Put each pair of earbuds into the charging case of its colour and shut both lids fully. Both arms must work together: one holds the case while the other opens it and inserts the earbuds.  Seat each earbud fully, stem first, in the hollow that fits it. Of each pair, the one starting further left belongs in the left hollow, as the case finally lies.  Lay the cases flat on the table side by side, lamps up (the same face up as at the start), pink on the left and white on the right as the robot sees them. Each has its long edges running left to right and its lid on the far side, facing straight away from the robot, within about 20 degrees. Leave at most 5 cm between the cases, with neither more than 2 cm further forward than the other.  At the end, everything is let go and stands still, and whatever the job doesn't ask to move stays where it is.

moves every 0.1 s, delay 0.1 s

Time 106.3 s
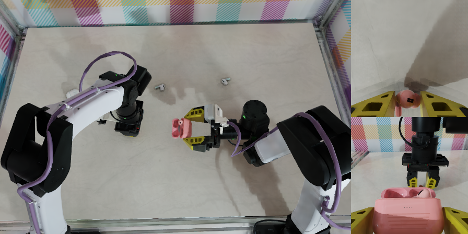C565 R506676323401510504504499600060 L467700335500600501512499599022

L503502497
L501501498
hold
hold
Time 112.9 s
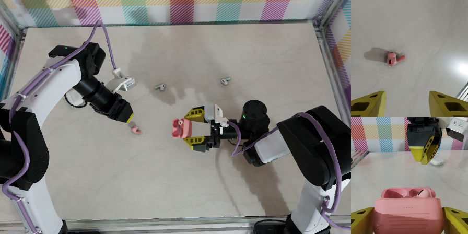C565 R506676323401510504504499600060 L464680335548585480571449451040

L503509500516524485500
L504508500517524484500
L504509499517524484500
L504508500517524484500
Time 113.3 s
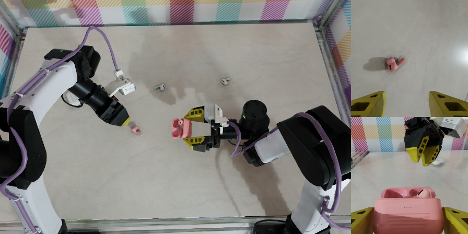C565 R506676323401510504504499600060 L464681335554582481552450431040

L504508500518523485500
L504510499518522485500
L503512498518522485500
L503511499519522485500
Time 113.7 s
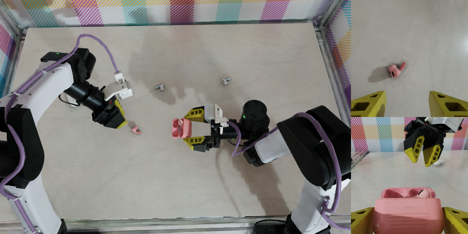C565 R506676323401510504504499600060 L464682335560578482530457415040

L503511500520521484500
L504514499520521484500
L504517498519520485500
L504519498518518486500
